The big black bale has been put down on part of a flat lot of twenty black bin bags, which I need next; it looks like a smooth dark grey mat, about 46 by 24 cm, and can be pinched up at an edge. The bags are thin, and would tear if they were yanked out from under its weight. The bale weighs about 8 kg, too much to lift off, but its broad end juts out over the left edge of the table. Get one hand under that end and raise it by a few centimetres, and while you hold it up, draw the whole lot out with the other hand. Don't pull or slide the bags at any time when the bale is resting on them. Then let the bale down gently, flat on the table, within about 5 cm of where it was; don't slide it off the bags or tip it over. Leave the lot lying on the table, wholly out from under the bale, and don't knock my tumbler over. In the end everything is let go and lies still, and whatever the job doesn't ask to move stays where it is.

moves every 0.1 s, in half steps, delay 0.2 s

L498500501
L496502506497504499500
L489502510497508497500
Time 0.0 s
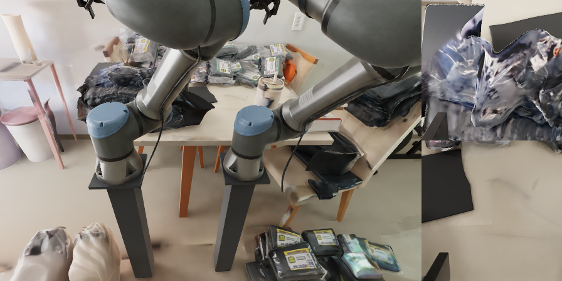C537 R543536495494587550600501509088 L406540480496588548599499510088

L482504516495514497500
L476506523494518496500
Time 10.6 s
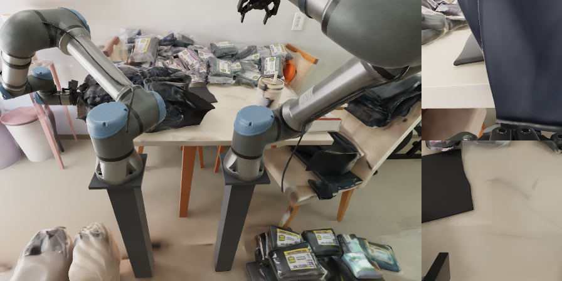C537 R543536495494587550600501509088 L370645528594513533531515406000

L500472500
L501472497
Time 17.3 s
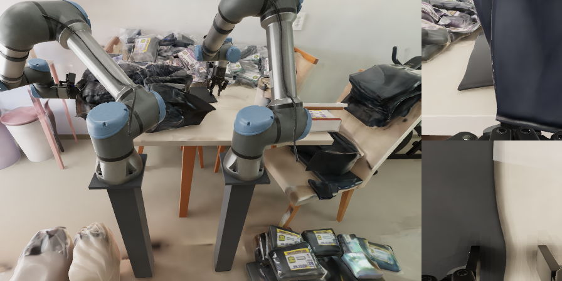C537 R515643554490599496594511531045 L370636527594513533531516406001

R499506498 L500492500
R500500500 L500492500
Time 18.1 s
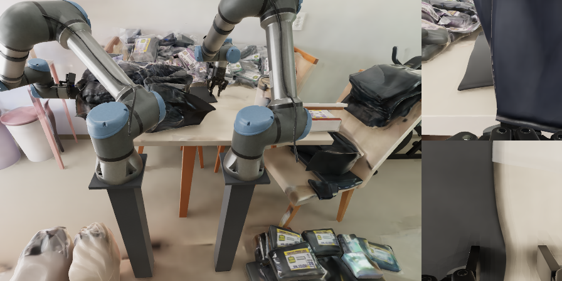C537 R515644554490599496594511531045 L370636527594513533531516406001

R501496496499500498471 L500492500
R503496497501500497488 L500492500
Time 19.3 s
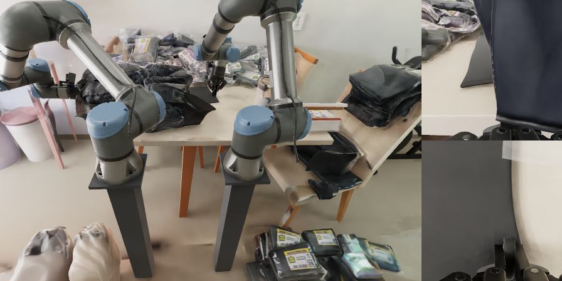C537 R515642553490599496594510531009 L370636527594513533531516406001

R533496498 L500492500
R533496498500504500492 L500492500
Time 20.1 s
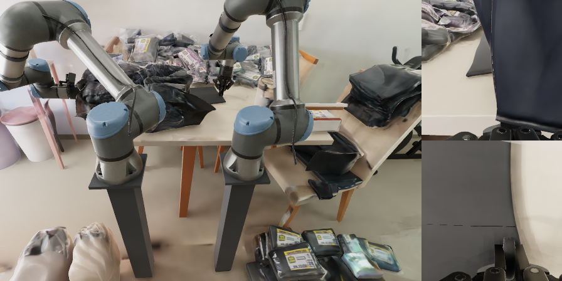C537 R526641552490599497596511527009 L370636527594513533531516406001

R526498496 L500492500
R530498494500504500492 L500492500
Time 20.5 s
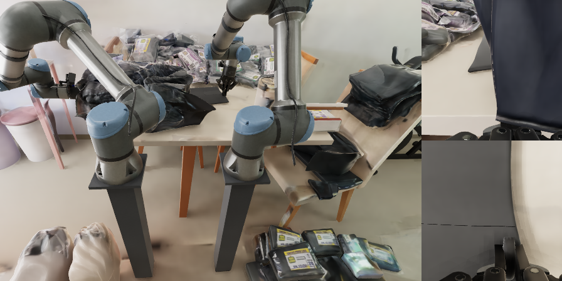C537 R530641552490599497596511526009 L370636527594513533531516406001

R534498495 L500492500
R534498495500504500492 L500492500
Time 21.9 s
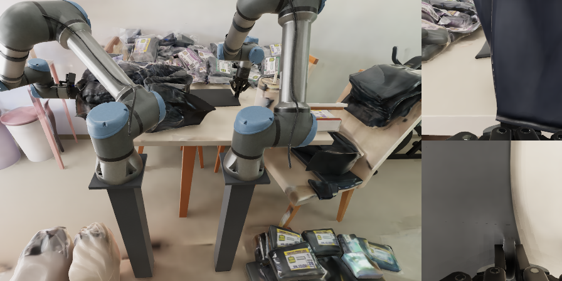C537 R548640548489599498598511518009 L370636527594513533531516406001

R535500492500506500492 L500492500
R534498493 L500492500
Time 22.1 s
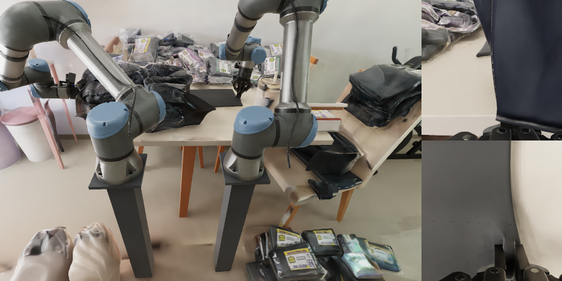C537 R552640547489599498598511517009 L370636527594513533531516406001

R528498495 L500492500
R526498496500502500492 L500492500
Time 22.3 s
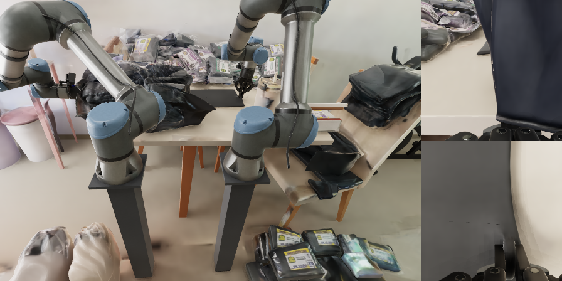C537 R554640546489599498598511516009 L370636527594513533531516406001

R530500494500504500492 L500492500
R536500494 L500492500
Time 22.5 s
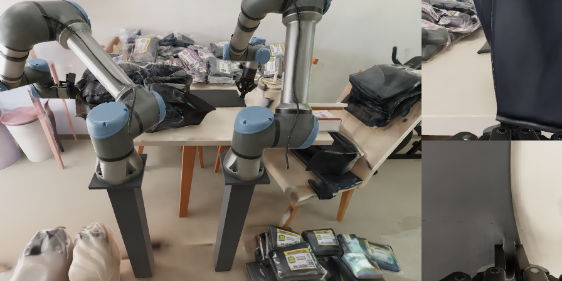C537 R557640546489599498598511515009 L370636527594513533531516406001

R536500494500504500492 L500492500
R534498495500504500492 L500492500
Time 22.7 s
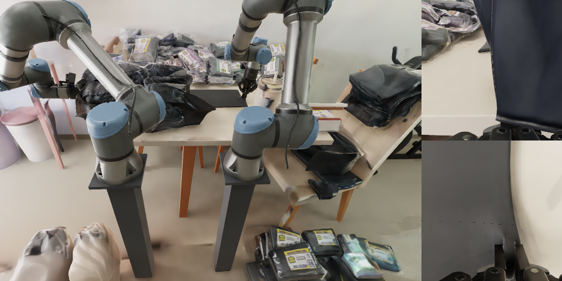C537 R559640545489599498598511514009 L370636527594513533531516406001

R534498495500506500492 L500492500
R526498496 L500492500
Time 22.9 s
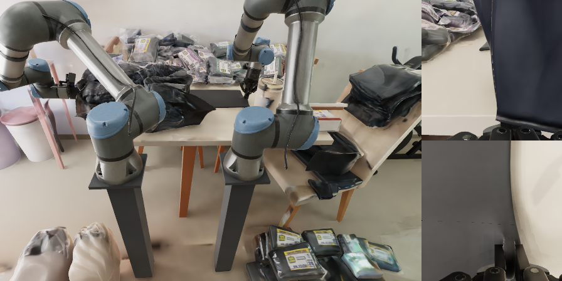C537 R563640545489599499599511512009 L370636527594513533531516406001

R527498498 L500492500
R529498499 L500492500
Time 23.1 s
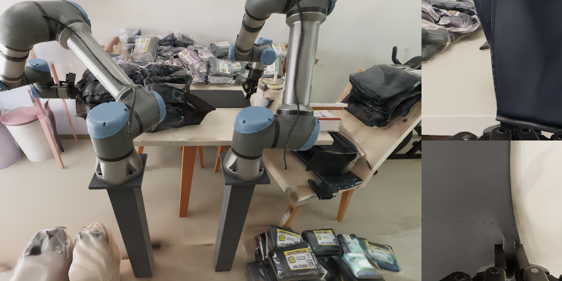C537 R565640544489599499599511511009 L370636527594513533531516406001

R537500498500502500492 L500492500
R535502497 L500492500
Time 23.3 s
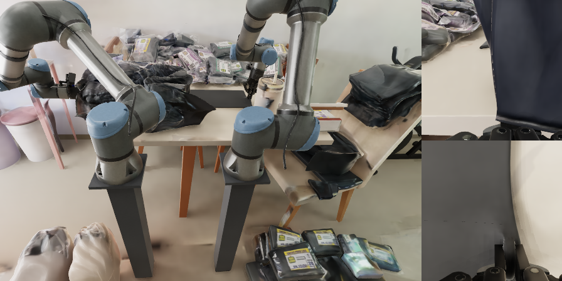C537 R567639544489599499599511511009 L370636527594513533531516406001

R535502497 L500492500
R535502497499502498492 L500492500
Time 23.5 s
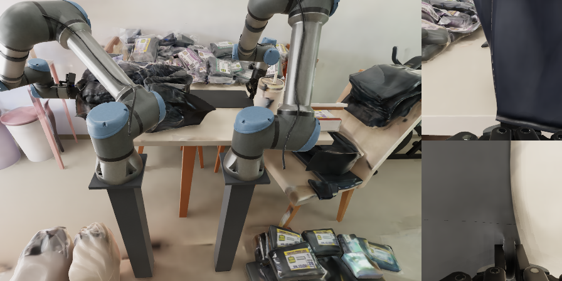C537 R570639544489599499599511511009 L370636527594513533531516406001

R528502497 L500492500
R527502498 L500492500
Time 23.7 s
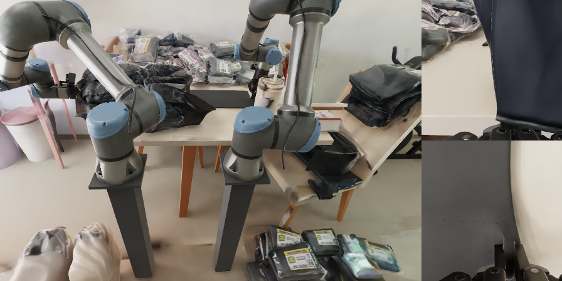C537 R573639544489599499599511510009 L370636527594513533531516406001

R529502499 L500492500
R535502499 L500492500
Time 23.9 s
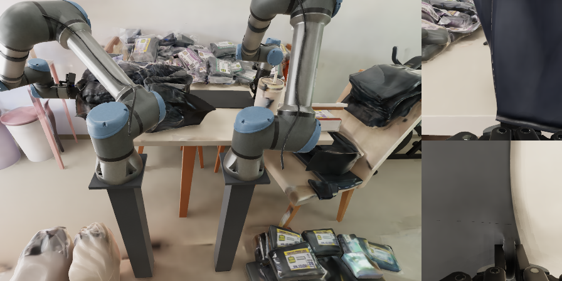C537 R575639544490599499599510510009 L370636527594513533531516406001

R535504499 L500492500
R535502499 L500492500
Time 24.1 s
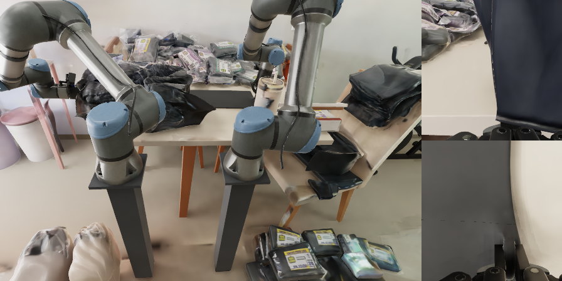C537 R579639543490599499599510510009 L370636527594513533531516406001

R536502501 L500492500
R529502499 L500492500
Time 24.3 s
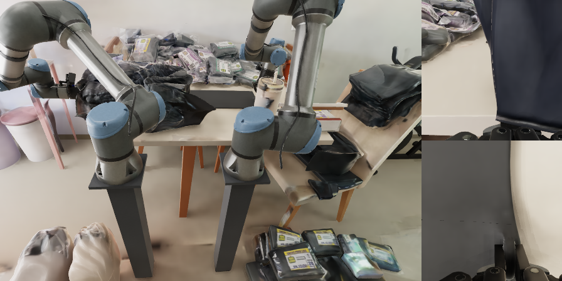C537 R582639543490599499599510510009 L370636527594513533531516406001

R527504499 L500492500
R529502499 L500492500
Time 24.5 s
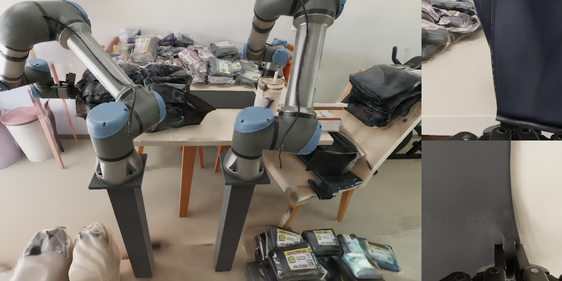C537 R585639544490599499599510509009 L370636527594513533531516406001

R536502501 L500492500
R536502501 L500492500
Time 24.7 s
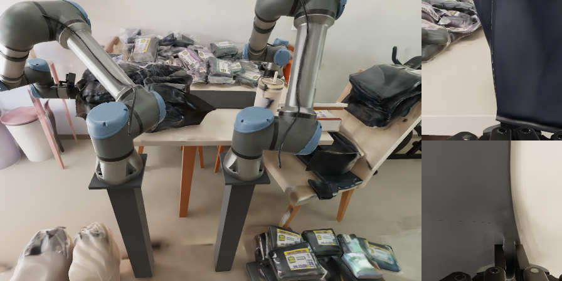C537 R586639543490599499599510510009 L370636527594513533531516406001

R536504501 L500492500
R536502501 L500492500
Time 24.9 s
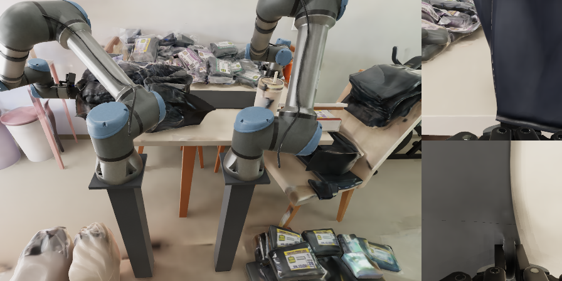C537 R589639544490599499599510510009 L370636527594513533531516406001

R527502499 L500492500
R527502499 L500492500
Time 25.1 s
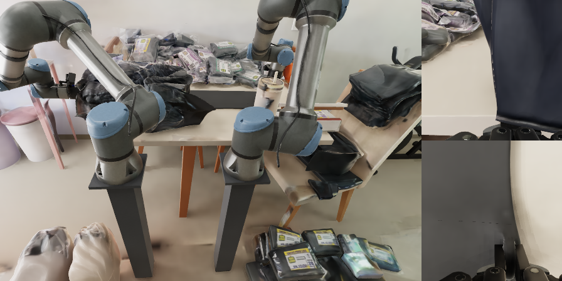C537 R593639544490599499599510510009 L370636527594513533531516406001

R530504501 L500492500
R536504501 L500492500
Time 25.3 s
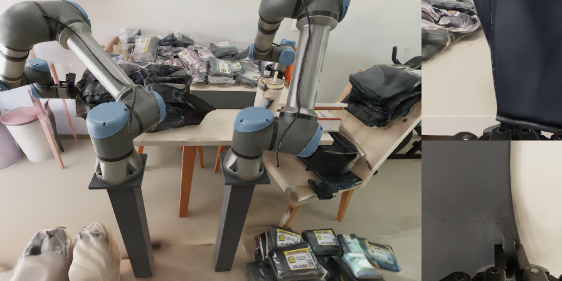C537 R594639544490599499599510510009 L370636527594513533531516406001

R536504501 L500492500
R536502501 L500492500
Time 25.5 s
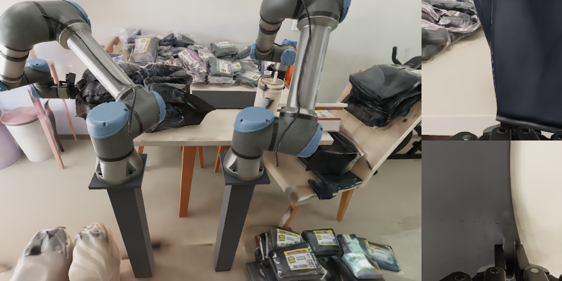C537 R597639544490599499599510510009 L370636527594513533531516406001

R536502501 L500492500
R527502499 L500492500
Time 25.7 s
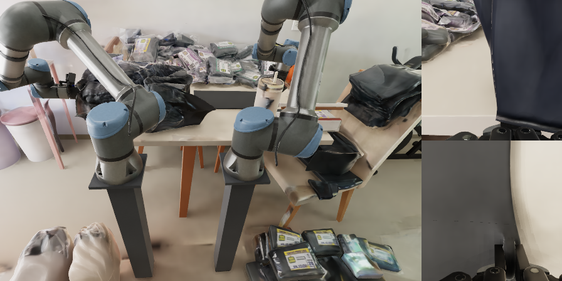C537 R600639544490599499599510510009 L370636527594513533531516406001

R527504499 L500492500
R530504501 L500492500
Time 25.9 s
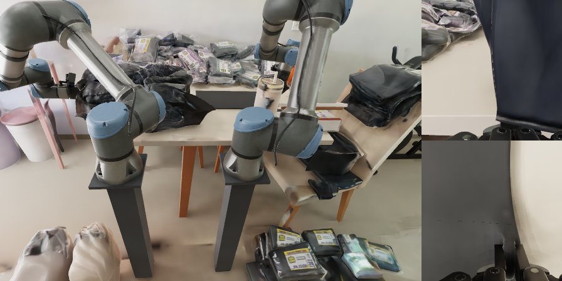C537 R603639544490599499599510510009 L370636527594513533531516406001

R536504501 L500492500
R535504499 L500492500
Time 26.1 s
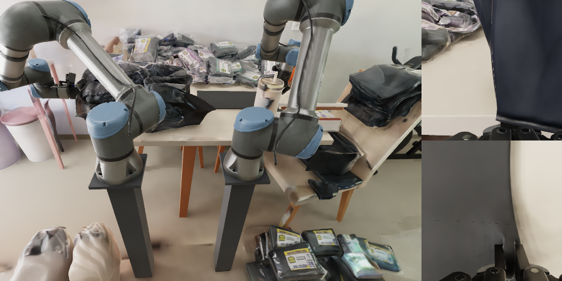C537 R606639544490599499599510510009 L370636527594513533531516406001

R535504499 L500492500
R536504501 L500492500
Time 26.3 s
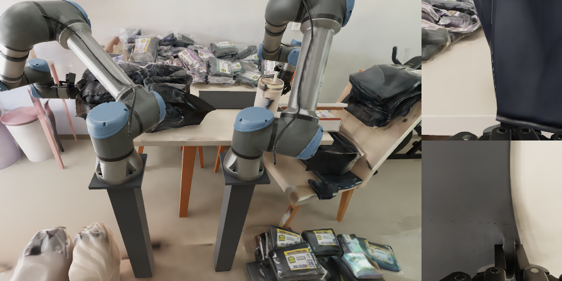C537 R608639545490599499599510510009 L370636527594513533531516406001

R528504501 L500492500
R527506499 L500492500
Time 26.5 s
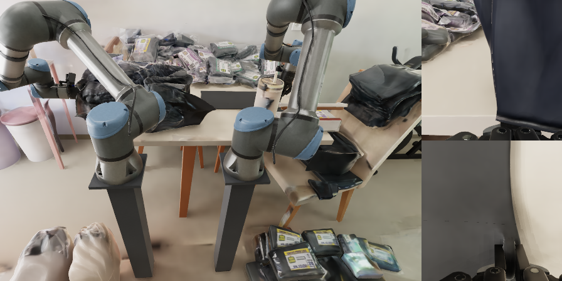C537 R612639545490599499599510510009 L370636527593513533531516406001

R529506499 L500492500
R536506501 L500492500
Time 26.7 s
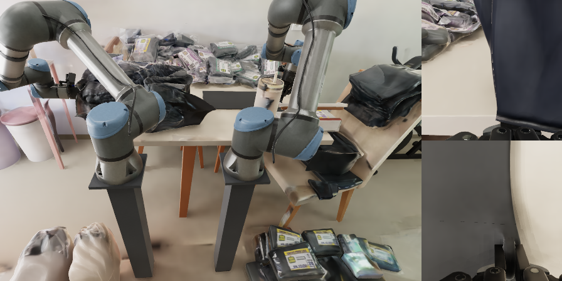C537 R614639545490599499599510510009 L370636527593513533531516406001

R534506501 L500492500
R534506501 L500492500
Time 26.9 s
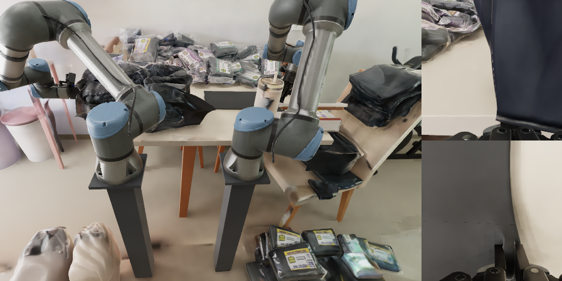C537 R616640545490599499599510510009 L370636527593513533531516406001

R536508501 L500492500
R528506501 L500492500
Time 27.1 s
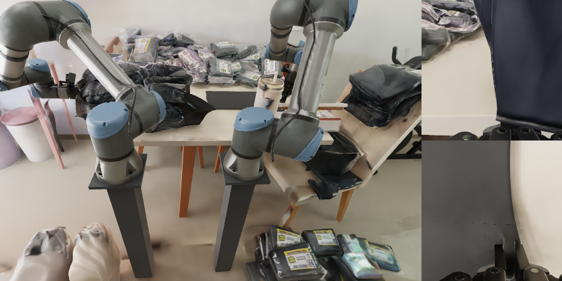C537 R619640545490599499599510510009 L370636527593513533531516406001

R527506499 L500492500
R527506499 L500492500
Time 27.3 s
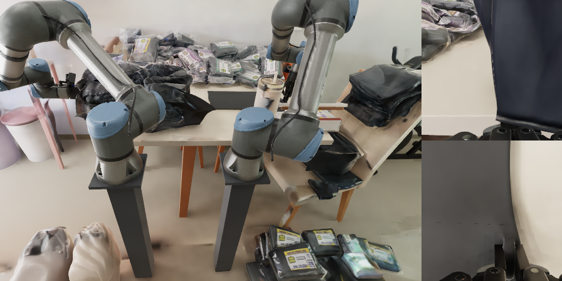C537 R622641545490599499599510509009 L370636527593513533531516406001

R523506499498500501532 L500492500
R511506501498500501532 L500492500
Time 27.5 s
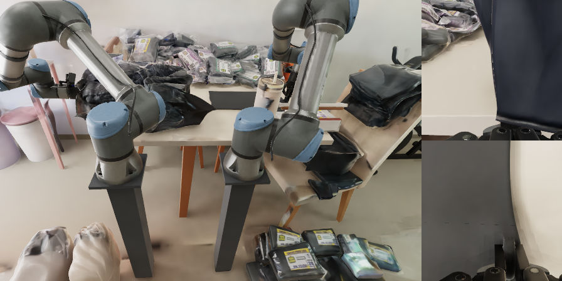C537 R624641546490599499599510510009 L370636527593513533531516406001

R504504499500500500532 L500492500
R502504499500502500520 L500492500
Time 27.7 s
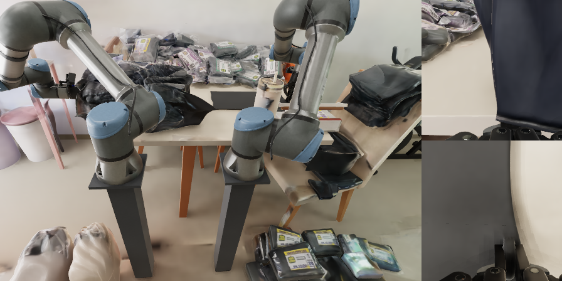C537 R625641546489599499599511510020 L370636527593513533531516406001

R501502497500502500507 L500492500
L500492500
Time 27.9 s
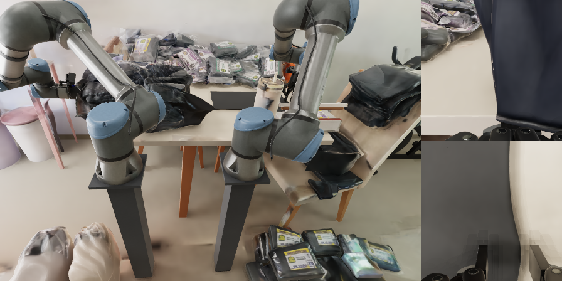C537 R625641546490599499599511510037 L370636527593513533531516406001

L500492500
L500492500
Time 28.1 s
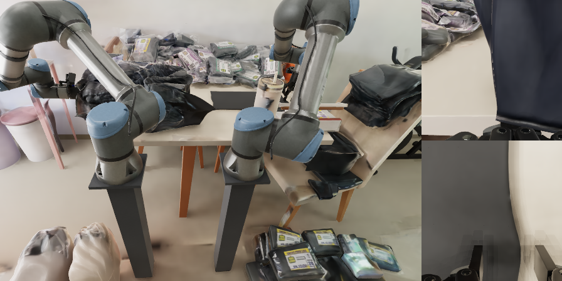C537 R626641546490599499599511509040 L370636527593513533531516406001

L500492500
L500492500
L500492500
L500492500
R500486500500500500540 L500492500
R500472500500500500540 L500492500
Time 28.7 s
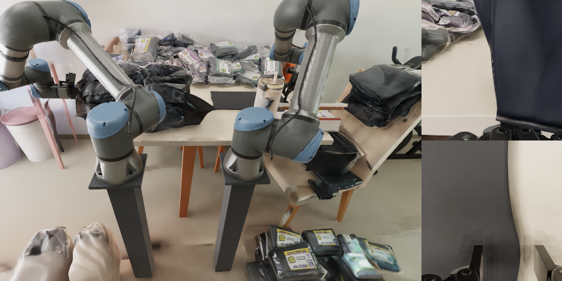C537 R626641546490599499599511509040 L370636527593513533531516406001

R500438500500500500540 L500492500
R501416502500500500535 L500492500
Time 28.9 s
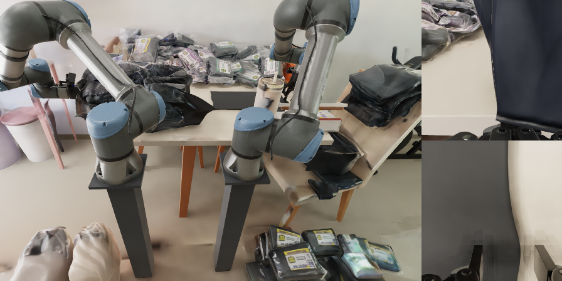C537 R626640545489599499599511509047 L370636527593513533531516406001

R501404502500500500522 L500492500
R501408502500500500509 L500492500
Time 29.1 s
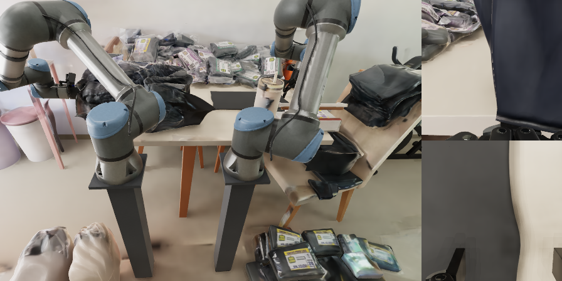C537 R626635545489599499599511509073 L370636527593513533531516406001

R501430502 L500492500
R501450502 L500492500
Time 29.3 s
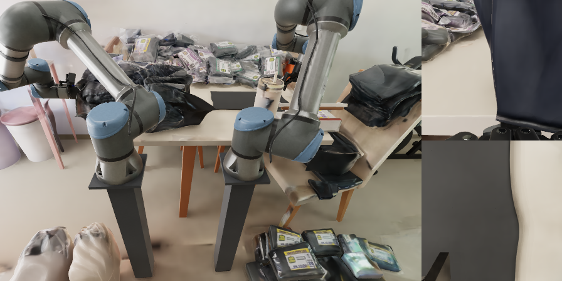C537 R626626545489599498599511509087 L370636527593513533531516406001

R500478500 L500492500
R500490500 L500492500
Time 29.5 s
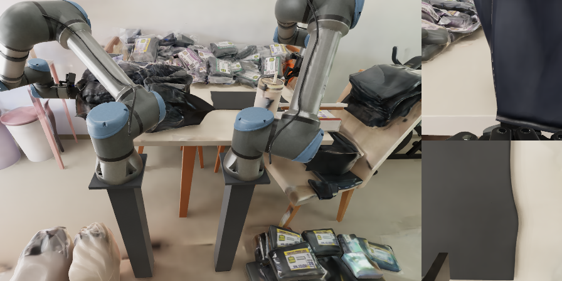C537 R626619546489599498599511509088 L370636527593513533531516406001

L500492500
L500492500
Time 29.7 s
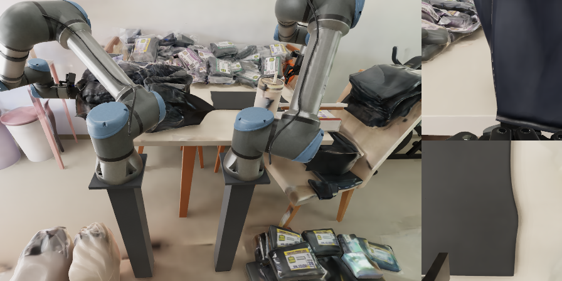C537 R626618546489599499599511509088 L370636527593513533531516406001

L500492500
L500492500
L500492500
L500492500
L500496500
L498500501
L498506501
L499512503
L499516503
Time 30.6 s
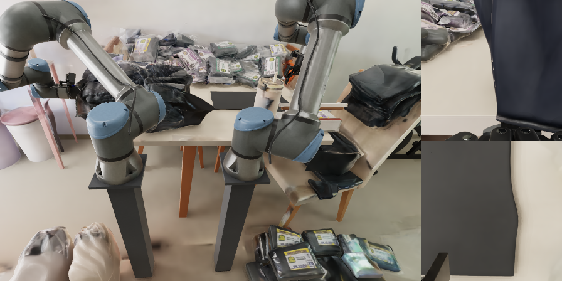C537 R626618546489599499599511509088 L370636527594513533531516406001

L499518503
L499518503
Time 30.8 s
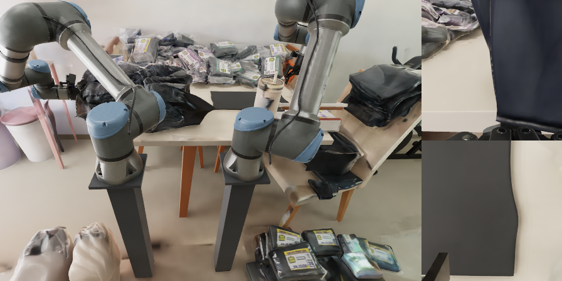C537 R626618546489599499599511509088 L370638528594513533531516406001

L499518503
L499518503
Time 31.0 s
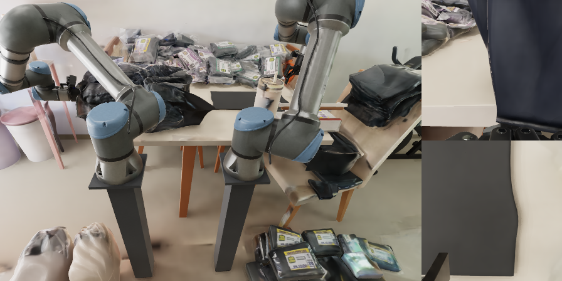C537 R626618546489599499599511509088 L370640528594513533531516406001

L499518503
L499516503
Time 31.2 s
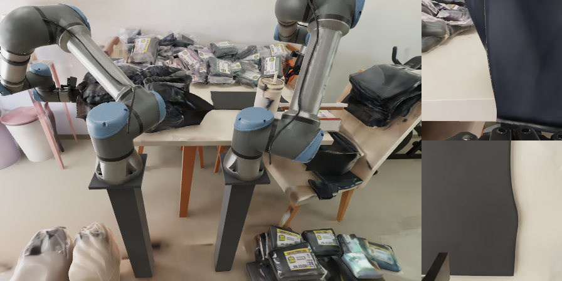C537 R626618546489599499599511509088 L370642528594513533531516406001

L499514503
L498512501
